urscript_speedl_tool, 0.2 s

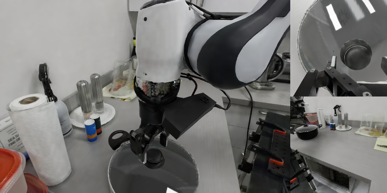R 26 324 305, 0 100 0, -71 0 -70, 75. Camera 486, 1 47 88, 100 -1 0

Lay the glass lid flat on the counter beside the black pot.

speedl(in_tool([0.001, 0.001, 0.023, 0.02, 0.02, 0.00]), a=5)
rq_move(57)
